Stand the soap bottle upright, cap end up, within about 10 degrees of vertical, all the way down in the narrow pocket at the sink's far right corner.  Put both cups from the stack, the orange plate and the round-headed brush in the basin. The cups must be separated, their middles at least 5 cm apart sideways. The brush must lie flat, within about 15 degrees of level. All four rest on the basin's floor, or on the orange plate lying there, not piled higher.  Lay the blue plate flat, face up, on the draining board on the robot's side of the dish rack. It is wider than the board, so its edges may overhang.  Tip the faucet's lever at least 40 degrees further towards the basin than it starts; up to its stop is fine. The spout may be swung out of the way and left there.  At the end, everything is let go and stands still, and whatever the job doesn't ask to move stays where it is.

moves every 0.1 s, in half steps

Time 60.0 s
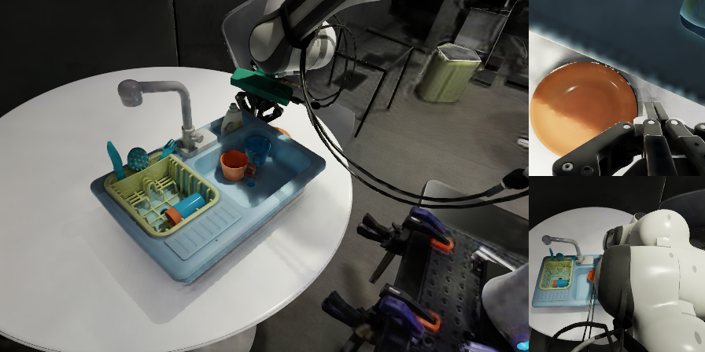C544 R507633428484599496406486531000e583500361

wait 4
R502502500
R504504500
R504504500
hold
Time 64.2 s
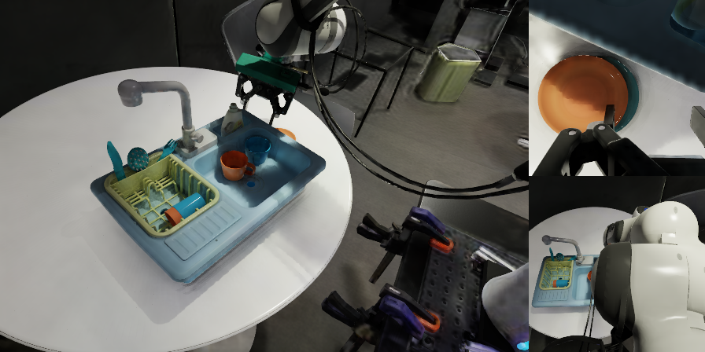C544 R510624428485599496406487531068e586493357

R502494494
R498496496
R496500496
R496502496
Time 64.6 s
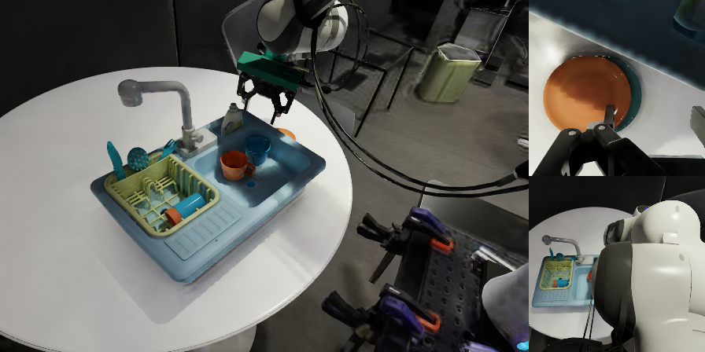C544 R511623427485599496406487531068e587493357

R496502498
R496502500
hold
hold
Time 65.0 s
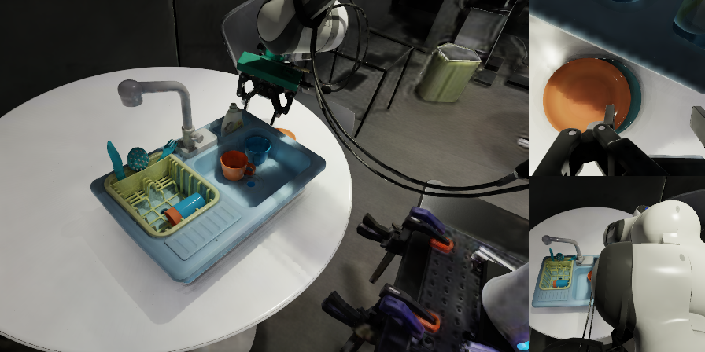C544 R510623427485599495406487531068e587493357

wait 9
Re500502502
R500502500498500504500e504500504
R504504498498498508500e510500506
R510506496496494512500e516498509
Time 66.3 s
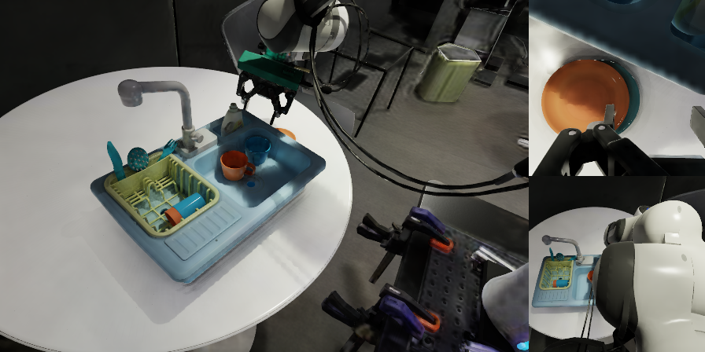C544 R510623426482598494406485531068e587492358

R518508495493492516500e524496513
R522510493495490518500e530494513
R526508493495490522500e538490515
R530506491497490526500e542488513
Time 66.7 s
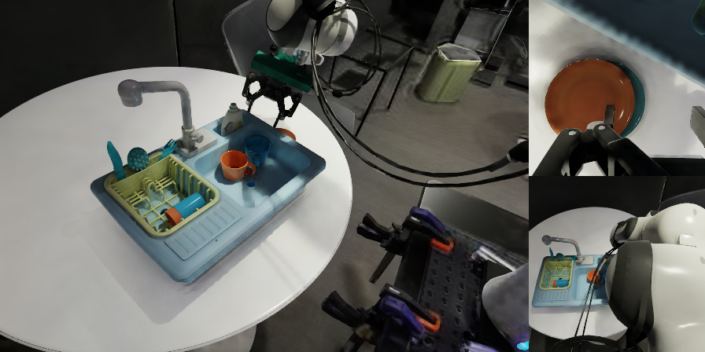C544 R512624426473596488407477527068e592492360

R536504489499488528500e546484511
R542500489503488528500e550482510
R546496489505490528500e554478506
R552492488509490526500e556474504
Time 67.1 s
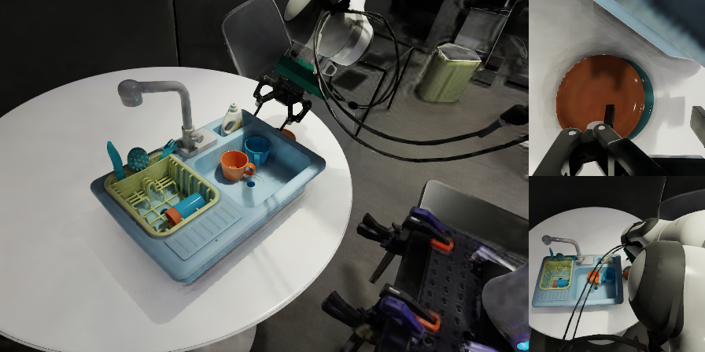C544 R517625426458590486410462522068e598492363

R556490488511492524500e558472500
R562490486513492522500e558472496
R566492486515494521500e556470494
R569492484517494519500e554472490
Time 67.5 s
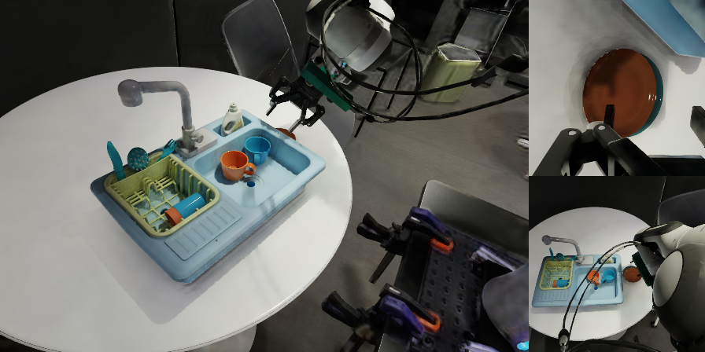C544 R524624426446583489416448517068e607490365

R571494482520496515500e552472488
R571496480520496511500e550472486
R571496480520498507500e547472483
R569498478520498503500e541474483
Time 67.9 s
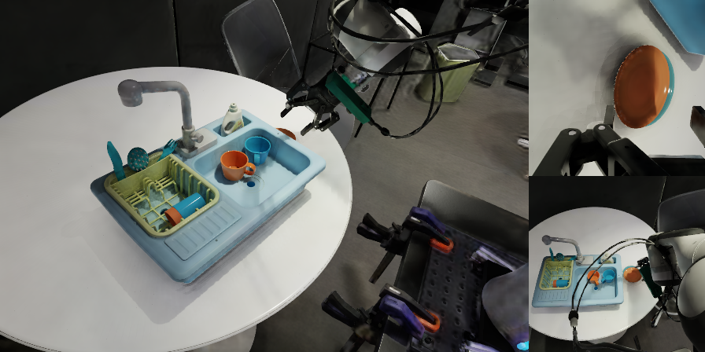C544 R533624425439579495421440511068e614487365

R565498478518498501500e537476481
R559498478516498499500e531476481
R551498478512498496500e523478481
R543498481510498496500e517480483
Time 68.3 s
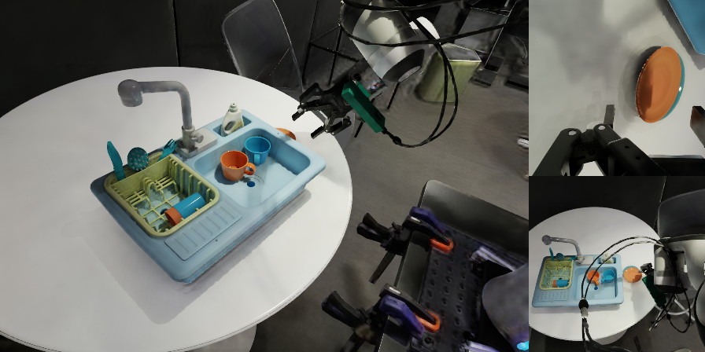C544 R539625423437578500423437506068e619486364

R532498485508500494500e511484484
R524498489506500494500e504486486
R518498491504500494500
R516498491
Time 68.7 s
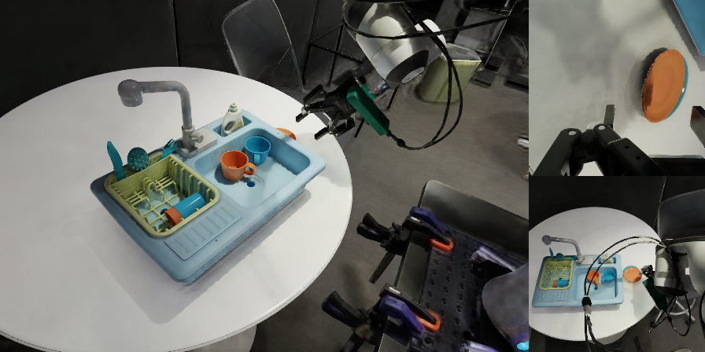C544 R541625422437578501423437504068e621485364

R516496493
R516496493
R512496494
R508496496
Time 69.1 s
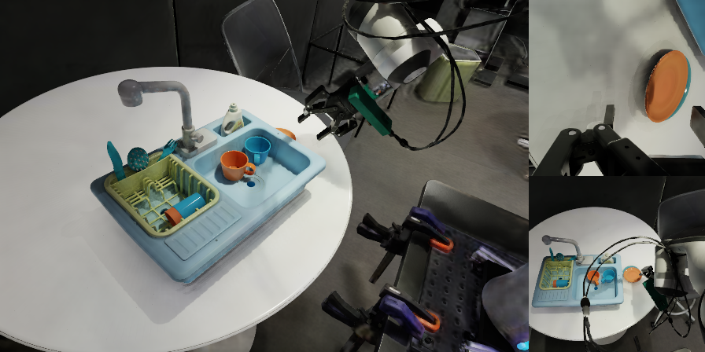C544 R543624422438579502421438504068e621484363

R504498498
hold
hold
hold
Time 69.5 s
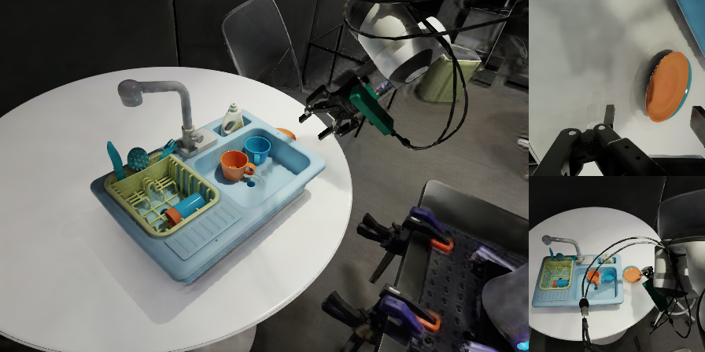C544 R543624421439579502421439504068e620484362

hold
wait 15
R488514502500500500460
R478528501500500500460
R468538501500500500460
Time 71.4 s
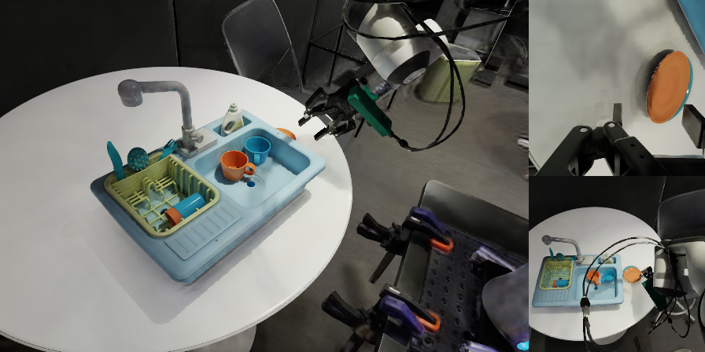C544 R542626421439579502421439505051e620485363

R462544503500500500465
R462538503502498500475
R468530505504498500485
R472522505504498500494
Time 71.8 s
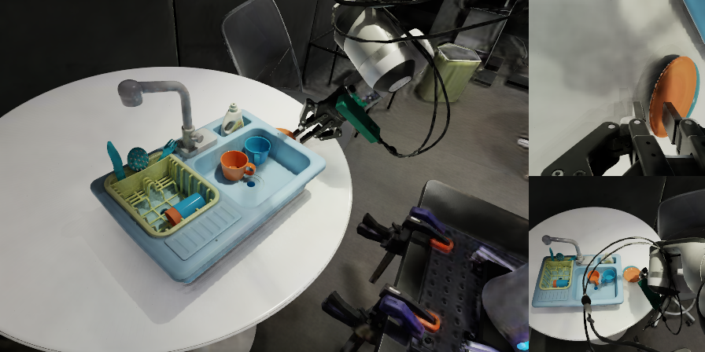C544 R537631421439579502421439506020e619490368

R476516505
R482510503
R488506504504496500500
R494504502504496500500
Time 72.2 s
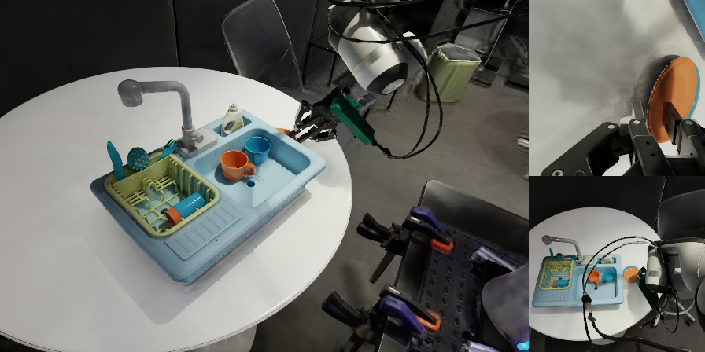C544 R535632422438579502422438507021e618492369

R498502502504496498500
R498502500504496498500
R498502500504496498500
R500502500504496498500
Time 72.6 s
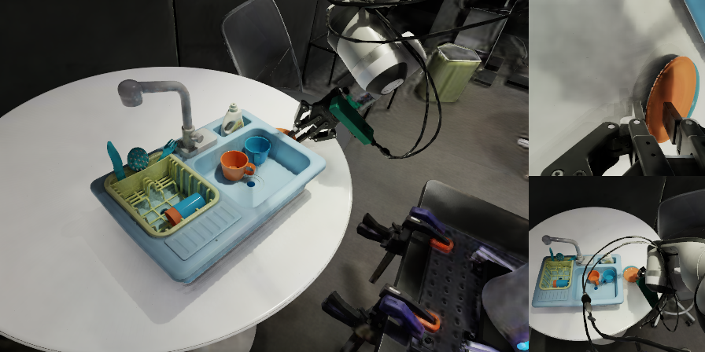C544 R535632422438579502421438506021e618492370

hold
hold
hold
hold
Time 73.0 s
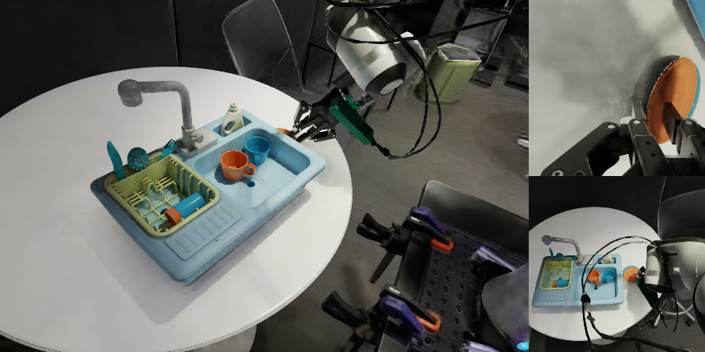C544 R535632422439579502421439504021e617492370

hold
hold
hold
hold
R500498498500500500480
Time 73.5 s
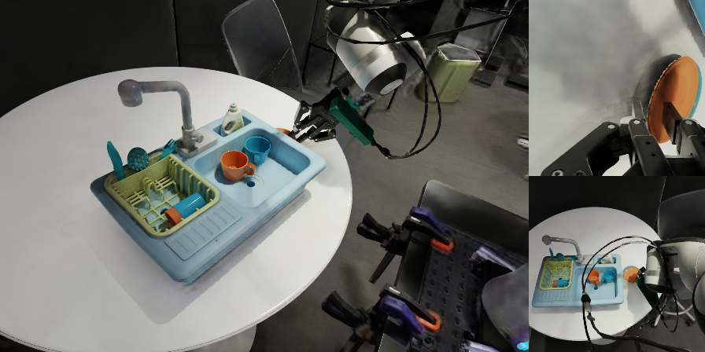C544 R535633422439579502421439504019e617492370

R500498498500500500480
R500498500500500500483
R500498500500500500493
hold
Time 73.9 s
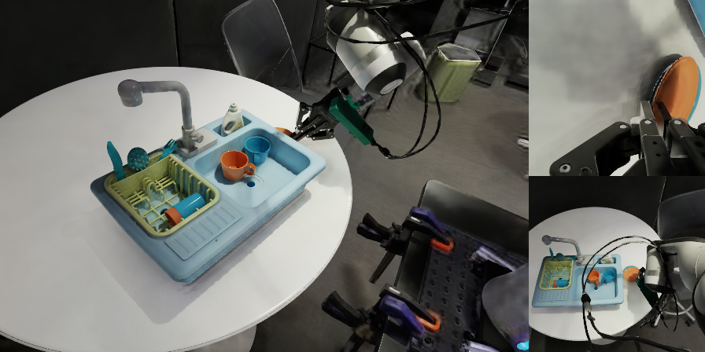C544 R535633422439579502421439504005e617492369

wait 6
R500480498
R500458498
R502416498
R504380494
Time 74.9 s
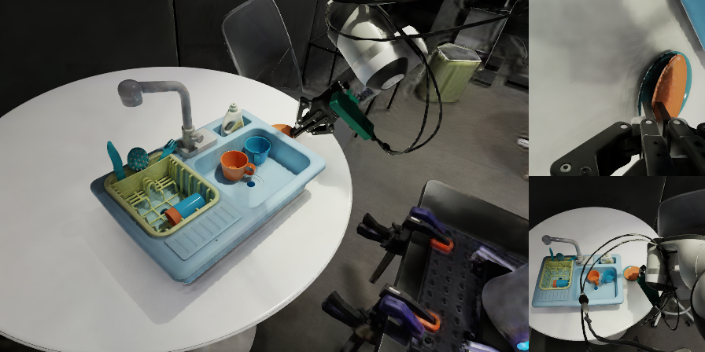C544 R534627424438578504422438503003e617489366

R508350490
R515336484
R515354468496492496500
R514378452496488494497
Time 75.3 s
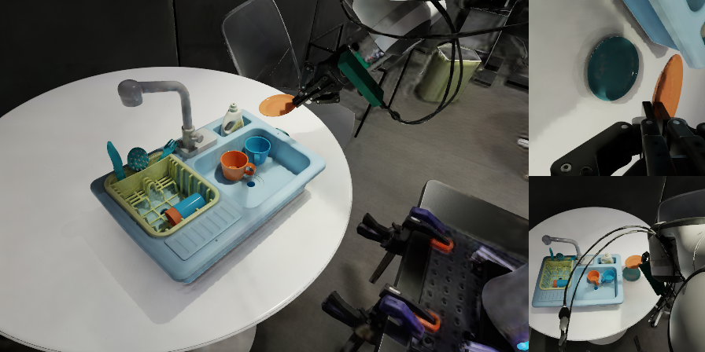C544 R532605425436577504423436501003e616477352

R505422422496476490497
R495456402494466488497
R480484373496452488497
R467498355496442486497
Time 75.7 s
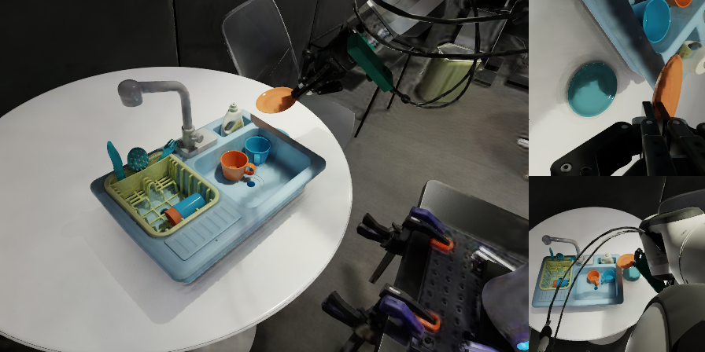C544 R528596413439579493422439487003e614470341

R459504343498434486498
R455504338500430486498
R459502343502430488498
R463502349504430488498
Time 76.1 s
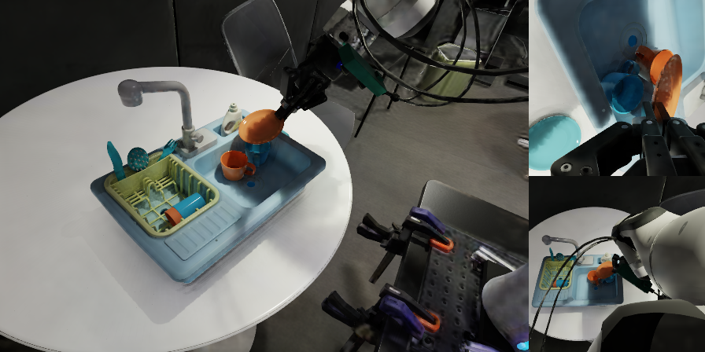C544 R519597390448582474428442462003e611469337

R470504367504436488498
R478504385504442490498
R487520414502454492498
R494534436502464492498
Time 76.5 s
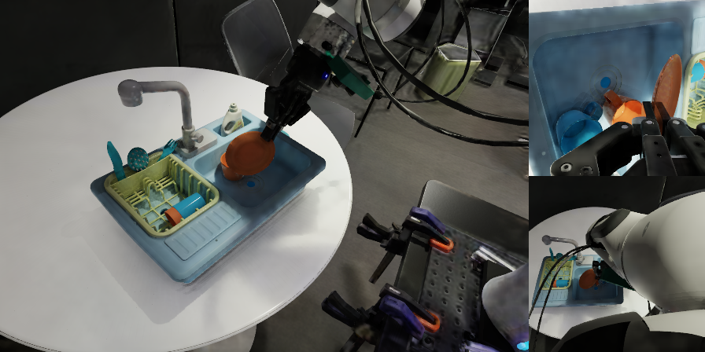C544 R513597374459584464438446443003e608469335

R503560462500476494498
R507580478498484496498
R506594492498492498498
R506600500
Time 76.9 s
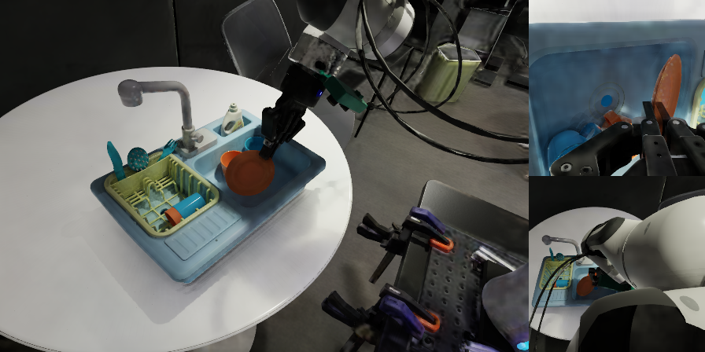C544 R513606369463585462441447439003e606471340

R502588500
R498574500
R496550500
R494528502
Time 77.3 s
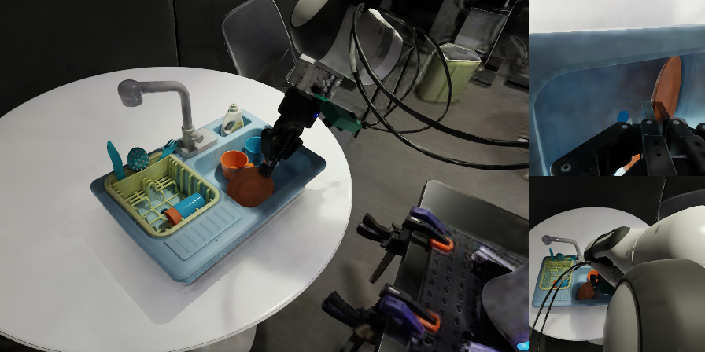C544 R514616368464584461441446440003e605476348

R494514506
R494508508
R496506508
R498508508
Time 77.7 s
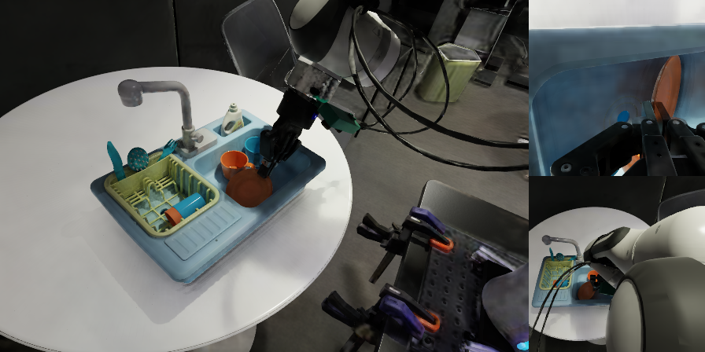C544 R513616369464585461442447439003e604476348

R498508506
R498506504
R498504502
hold
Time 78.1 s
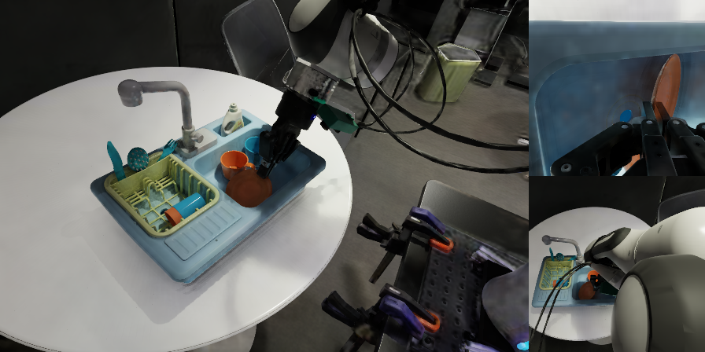C544 R513617369464585461443447438003e604477350

hold
hold
hold
hold
R504504500504500496514
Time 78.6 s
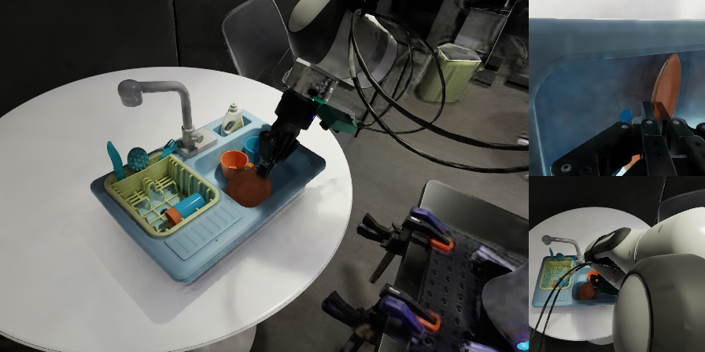C544 R513617369464585461443447438003e604477350

R506510502506500492514
R508516504510500490512
R508518502510500488500
R508518500512500488500
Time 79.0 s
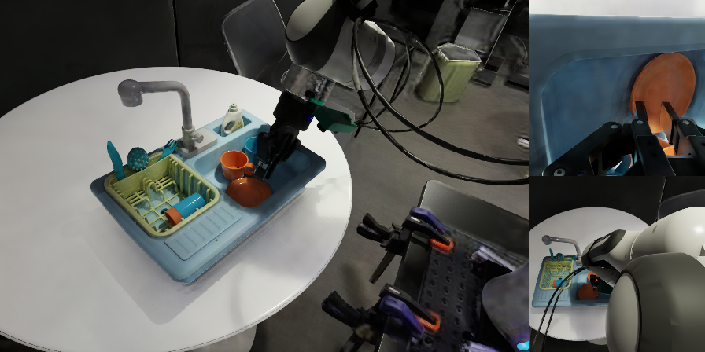C544 R513619370468588464441452435016e603478349

R510518500512500488500
R514500502508500492500
R518482507506500494500
R520444509
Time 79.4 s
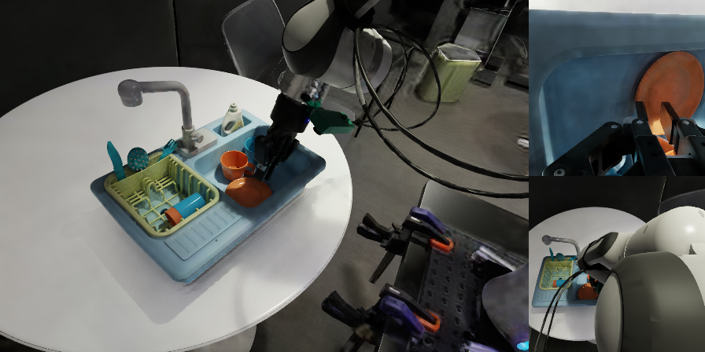C544 R513620371470590468439456434016e601477348

R522410507
R512392492506500496500
R505384482508502496500
R477402455518504495500
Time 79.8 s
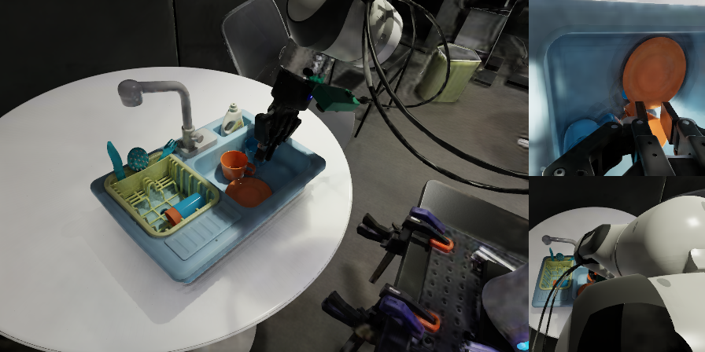C544 R512607374471592472439460432016e603472339

R460426431526504493500
R437448408540506489500
R425464402550506488500
R446478422540506491500
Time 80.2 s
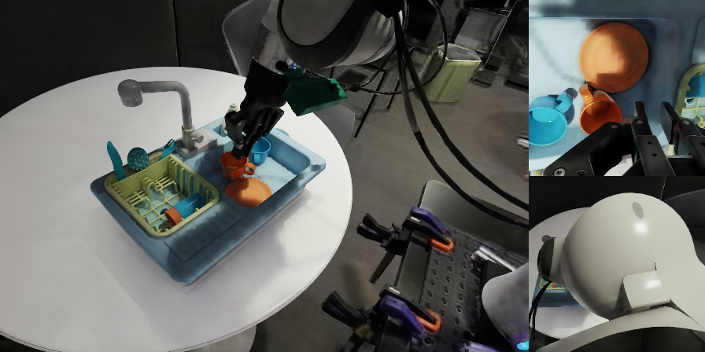C544 R499599362475596491436476427016e601468328

R448482436538506497500
R471488471528506499500
R461488477532506501500
R465490479528506501500
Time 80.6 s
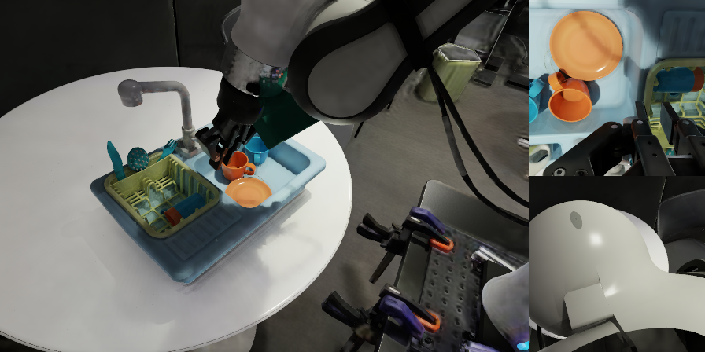C544 R492597354476597508435490425016e598468323

R444488486532506511500
R446492492526506513500
R436496500527506519500
R442500504523504519500
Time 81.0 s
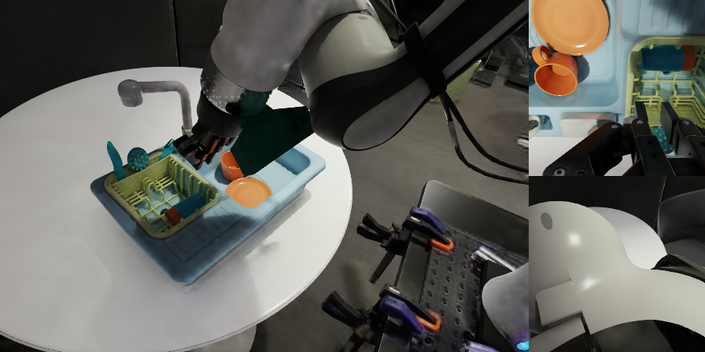C544 R483595352469592524433497425016e595469322

R434502510527504523500
R442504512521502523500
R431502516525502527500
R439502516521502523500
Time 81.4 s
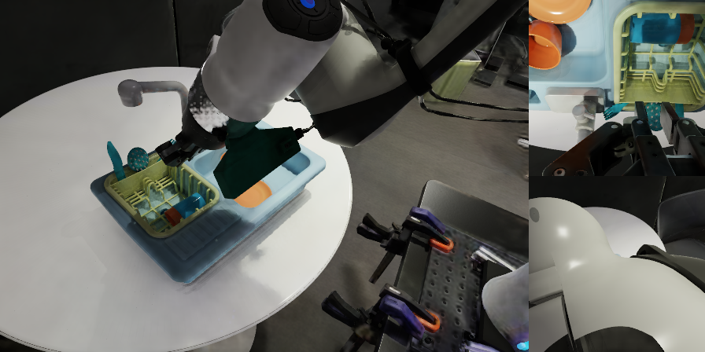C544 R475595354458583537433499426016e590471322

R431500518523502525500
R427500520527504527500
R433498520525504525500
R439498518523504523500
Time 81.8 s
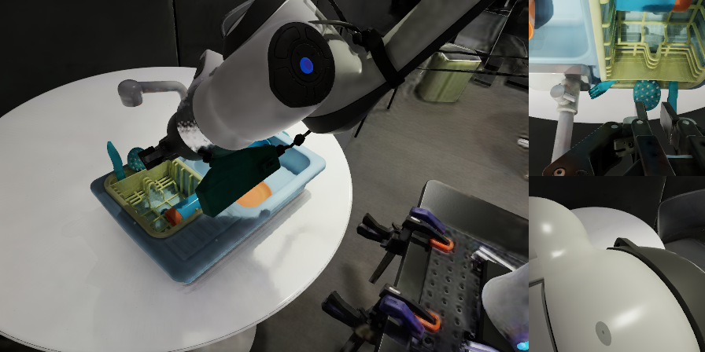C544 R467595355448572546433499425016e584474322

R460498515516504515500
R476498513510504508500
R488498512506504502500
R494498510
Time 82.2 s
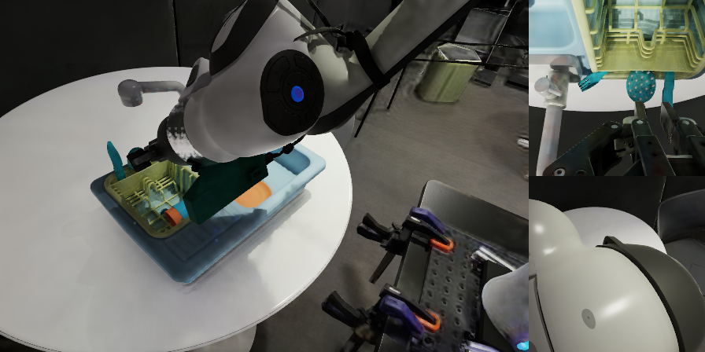C544 R463595356445568549433499426016e582476322

R496498510
R498498508
R498500506
hold
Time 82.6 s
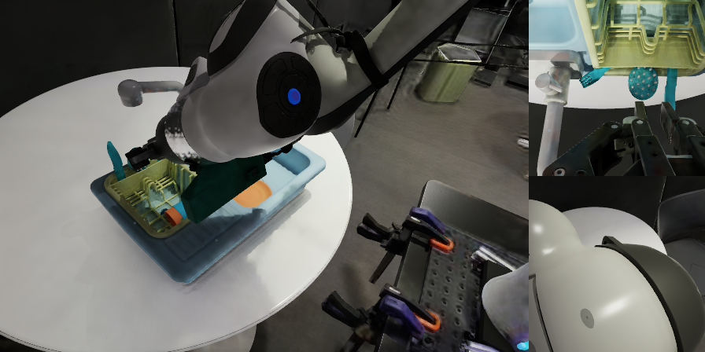C544 R463594357445567550432500427016e581476322

hold
hold
hold
hold
R494516506498500500531
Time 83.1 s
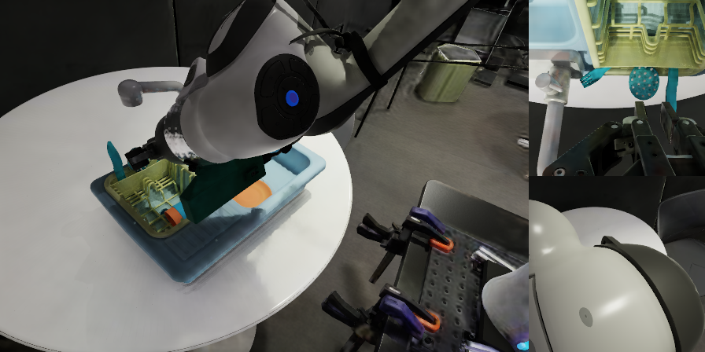C544 R463594357446567551432500427017e581477322

R486530514498500500531
R473550521498500500529
R463564529500498500519
R461564531500498502510
